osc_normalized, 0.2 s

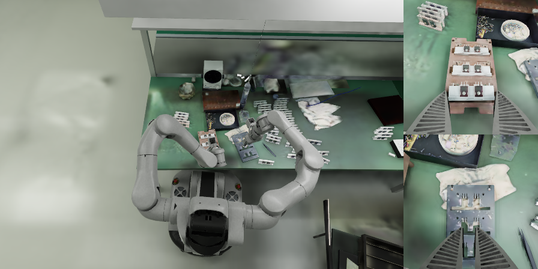R 541 -231 63, 16 9 -98, 40 -92 -2, 21. L 463 -7 66, 51 9 -86, 27 -96 6, 90. Camera -188 24 1378, 51 2 -86, 8 -100 2

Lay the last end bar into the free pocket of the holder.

[0.000, 0.000, 0.000, 0.000, 0.000, 0.000, 0.66, 0.001, -0.007, -0.013, 0.010, 0.039, -0.013, -0.43]
